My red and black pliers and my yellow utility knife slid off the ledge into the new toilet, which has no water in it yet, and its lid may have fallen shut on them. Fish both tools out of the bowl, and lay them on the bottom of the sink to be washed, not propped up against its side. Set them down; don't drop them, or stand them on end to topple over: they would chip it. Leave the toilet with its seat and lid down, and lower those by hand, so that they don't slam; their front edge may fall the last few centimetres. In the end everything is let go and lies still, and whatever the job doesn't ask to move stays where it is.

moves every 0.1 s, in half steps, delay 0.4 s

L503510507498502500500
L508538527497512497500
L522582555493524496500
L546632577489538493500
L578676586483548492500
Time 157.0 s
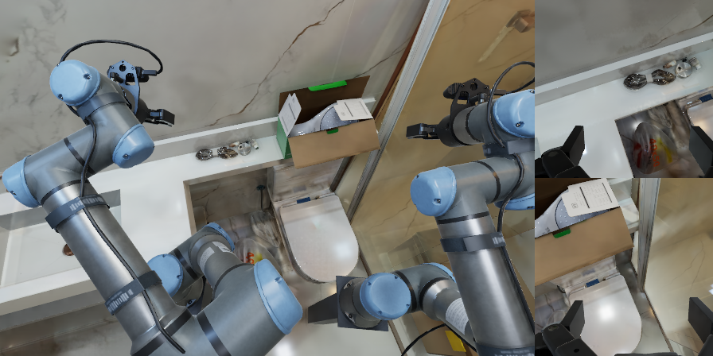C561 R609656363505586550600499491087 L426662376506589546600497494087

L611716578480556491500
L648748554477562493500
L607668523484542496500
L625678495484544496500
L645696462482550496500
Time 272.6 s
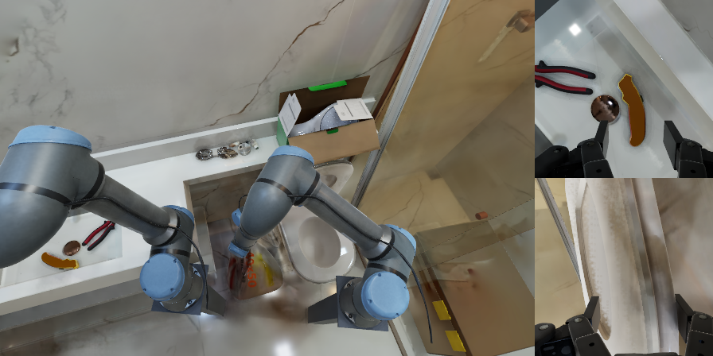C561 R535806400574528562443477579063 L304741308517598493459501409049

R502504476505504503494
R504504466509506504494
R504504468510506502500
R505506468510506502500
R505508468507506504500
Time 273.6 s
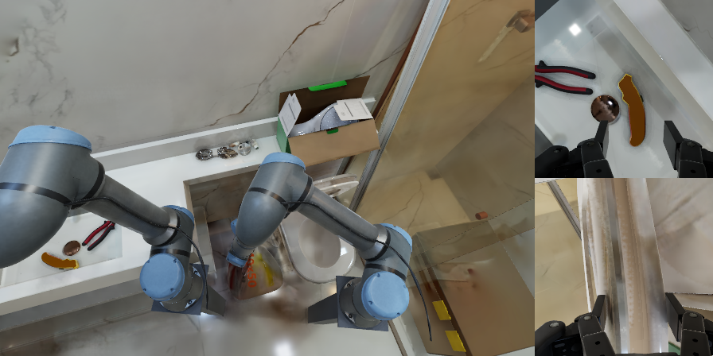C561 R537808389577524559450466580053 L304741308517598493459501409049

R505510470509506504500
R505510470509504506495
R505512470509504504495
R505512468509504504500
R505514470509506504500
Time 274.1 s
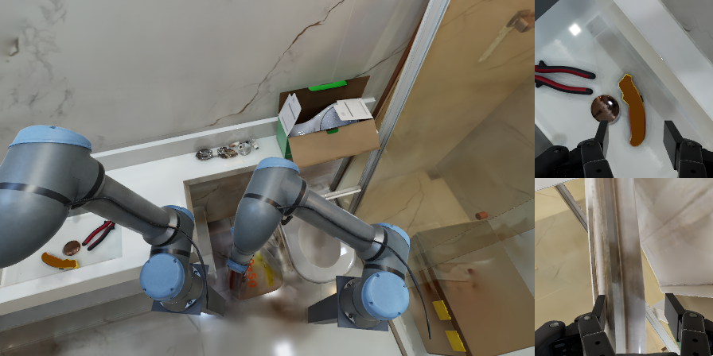C561 R538810382579523556456458579053 L304741308517598493459501409049

R505514472509506506500
R505514472507506506500
R505514470507504506500
R505514472507504504500
R506516473509504504500
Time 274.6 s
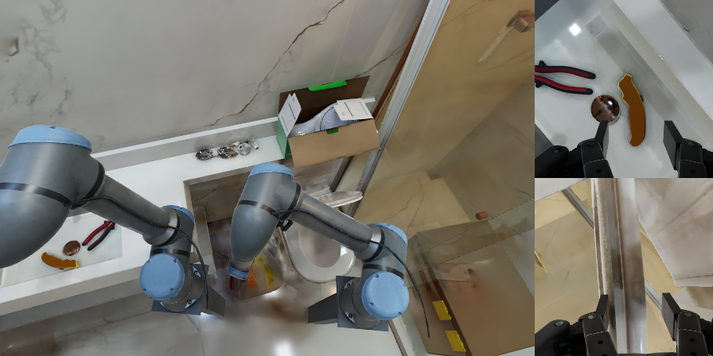C561 R540812375581522555461451578048 L304741308517598493459501409049

R506516473509506504500
R505518472509504506500
R504516474507504506500
R504518474507504506500
R504518474509506506500
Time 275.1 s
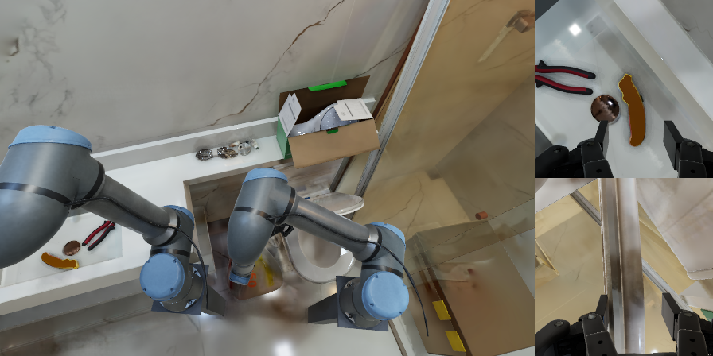C561 R541816369582522553466445576048 L304741308517598493459501409049

R505520472509504506500
R504518474509504506500
R504520476507504506500
R504520476507504506500
R504522474509504506500
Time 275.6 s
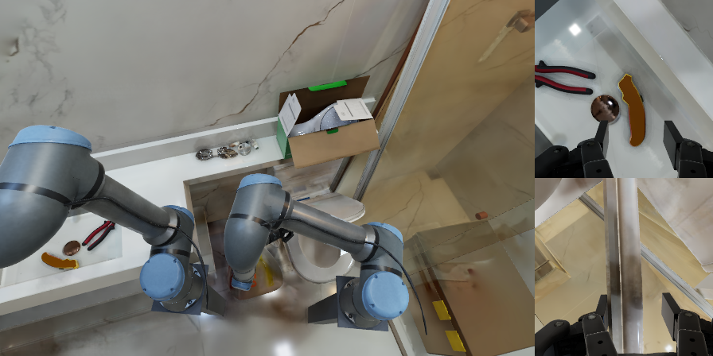C561 R543820363583523551472439574048 L304741308517598493459501409049

R504520476509504506500
R506522477509504506500
R503522478507504506500
R504524476509504506500
R503522478507504506500
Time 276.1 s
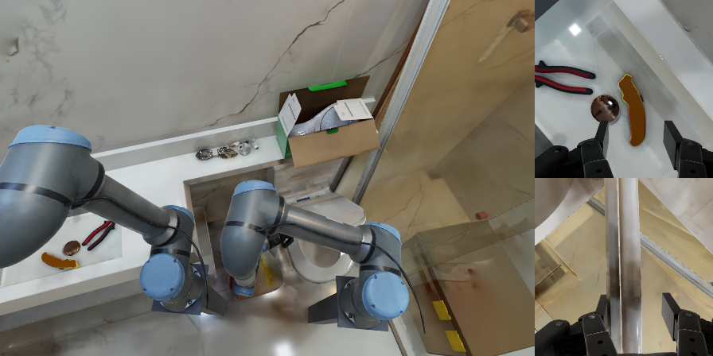C561 R544824357584523549477433571048 L304741308517598493459501409049

R505524479509502506500
R505524481506502508500
R505526479508504508500
R505522481507504506500
R505524481509504506500
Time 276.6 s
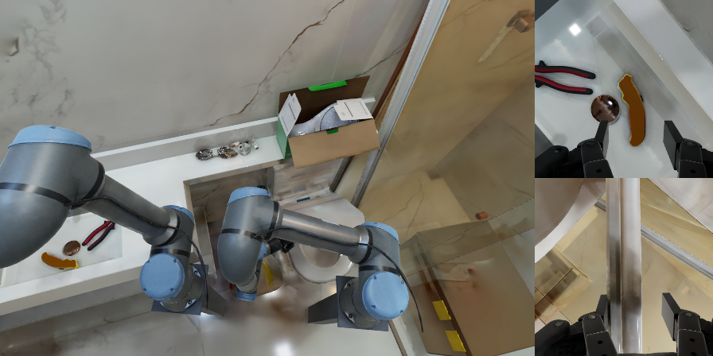C561 R545829352584524548483428567048 L304741308517598493459501409049

R506526483509502506500
R506528483508504508500
R506526483507502506500
R504526482506502508500
R504528482507502506500
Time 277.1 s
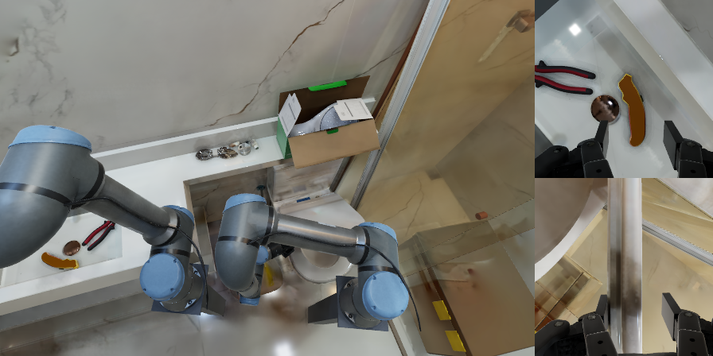C561 R546834348584526547489423563048 L304741308517598493459501409049

R506528483508504508500
R506526485509504506500
R505526487508502508500
R505528487507502506500
R505530487506502508500
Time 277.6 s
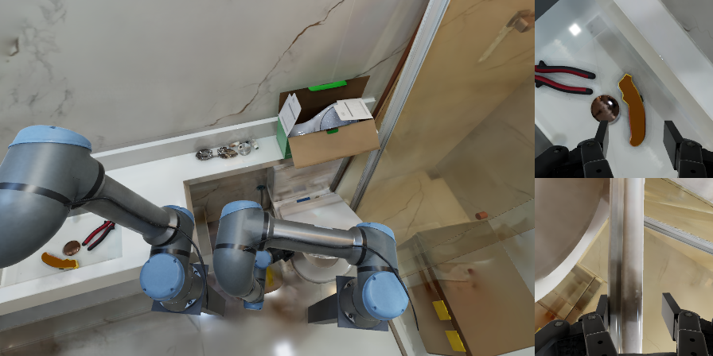C561 R548841343584528546495419558048 L304741308517598493459501409049

R505528487507502506500
R505526487508502508500
R505528487509502506500
R505530487508502508500
R505530489507502506500
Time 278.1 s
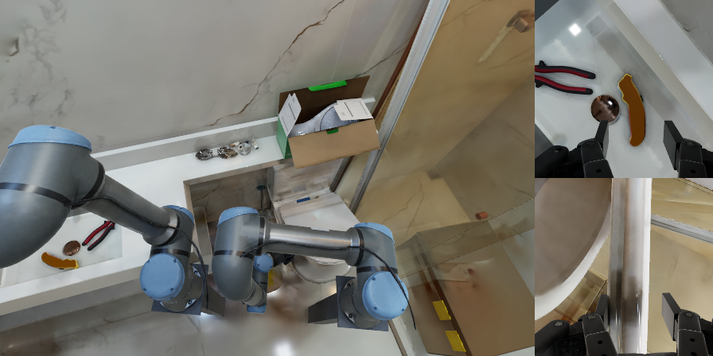C561 R549847341584530546501416554048 L304741308517598493459501409049

R505528489506502508500
R504530491508502508500
R506530491508502508500
R506528491509502506500
R504528491507502506500
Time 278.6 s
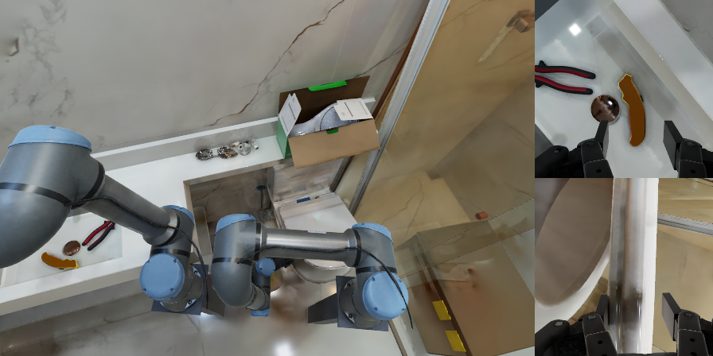C561 R550853338583533546507413549048 L304741308517598493459501409049

R504530491506500508500
R506532491506502508500
R506530493508500508500
R505530495509502506505
R505530495509500506505
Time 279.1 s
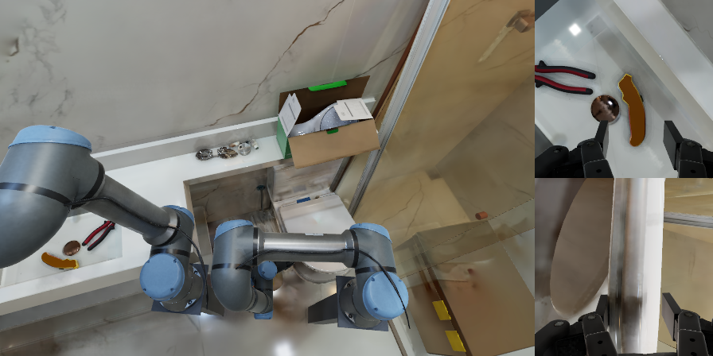C561 R551860336581535547513411543048 L304741308517598493459501409049

R505532495506502508500
R503530495506500508500
R503532495506500508500
R503532497509500506500
R505534497508502508500
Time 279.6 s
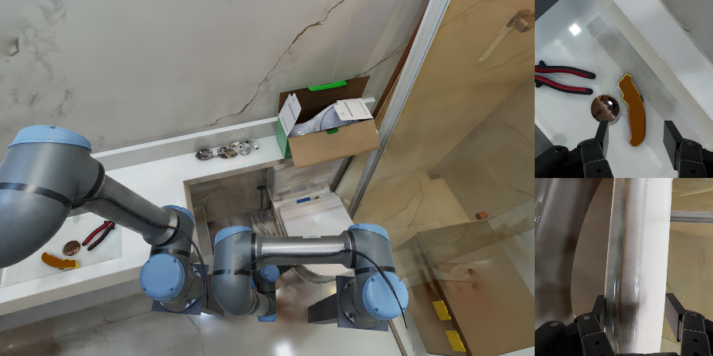C561 R552867334580537548519409538053 L304741308517598493459501409049

R504530499506502508500
R504530499506500508500
R504530499507500506500
R504532499509500506500
R499520498505500503500
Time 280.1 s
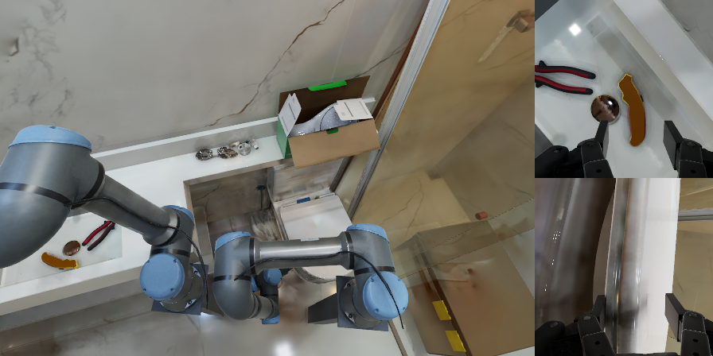C561 R552874333578539549526409532053 L304741308517598493459501409049

R495508495
R492498492
R490498491
R489498493
R489500495
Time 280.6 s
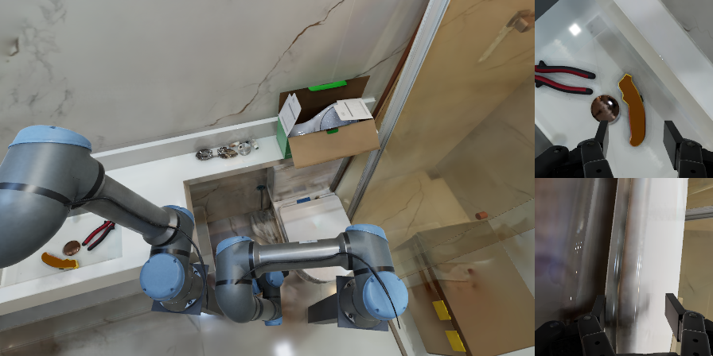C561 R553880333576541551530409528053 L304741308517598493459501409049

R489500495
R489500495
R491498496
R491498496
R491498496
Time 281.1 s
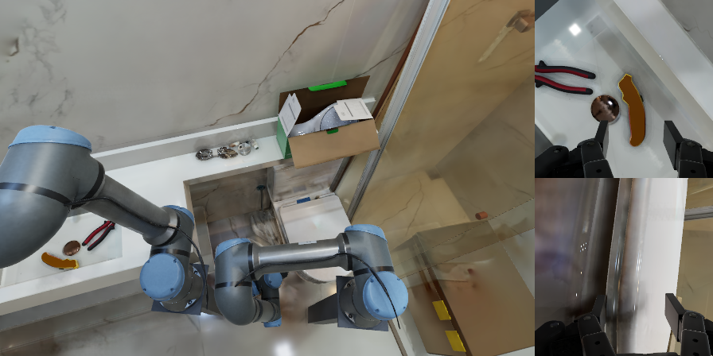C561 R551880331576540551530409528053 L304741308517598493459501409049

R491498496
R491498496
R491498496
R491498494
R491498494
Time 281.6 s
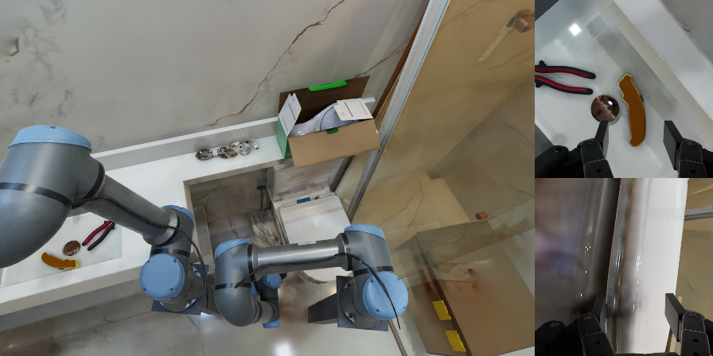C561 R550880331576541551530409528053 L304741308517598493459501409049

R485496492
R481492491
R471472483
R465454475
R463422475
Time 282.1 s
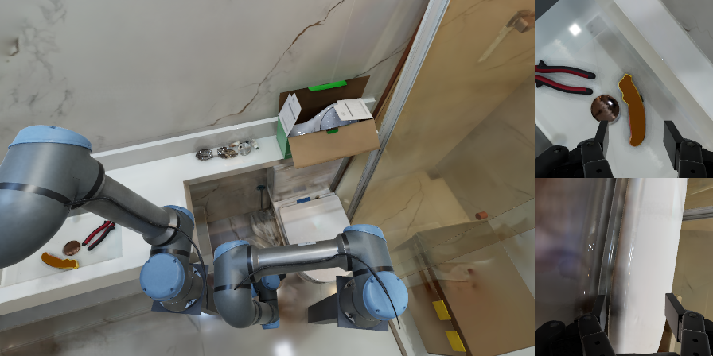C561 R549880329576540551530409528053 L304741308517598493459501409049

R466402478
R480428487
R489468493
hold
hold
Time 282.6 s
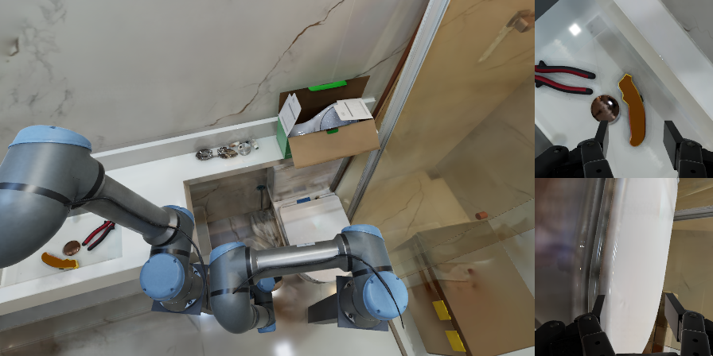C561 R543870326576540551530409528053 L304741308517598493459501409049

hold
hold
hold
hold
hold
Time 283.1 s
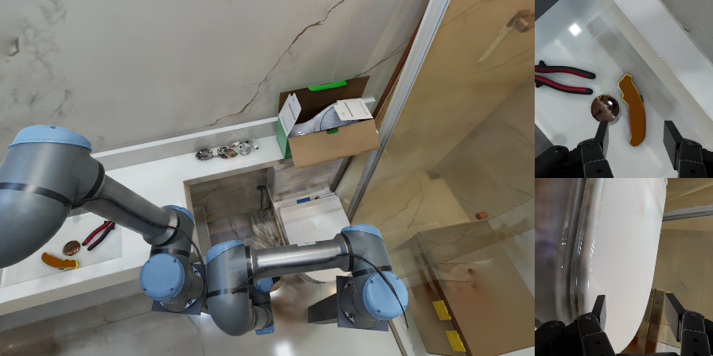C561 R541864324576541551530409528053 L304741308517598493459501409049

hold
hold
hold
hold
hold
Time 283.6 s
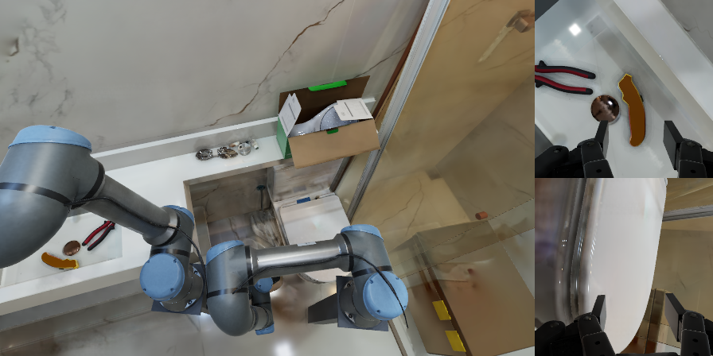C561 R541864324576541551530409528053 L304741308517598493459501409049

hold
hold
hold
hold
hold
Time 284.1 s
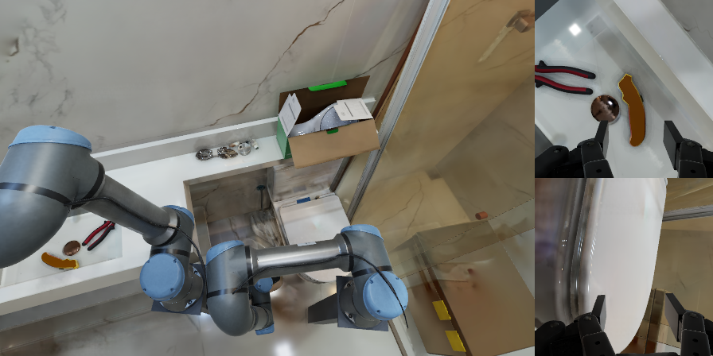C561 R541864324576541551530409528053 L304741308517598493459501409049

done
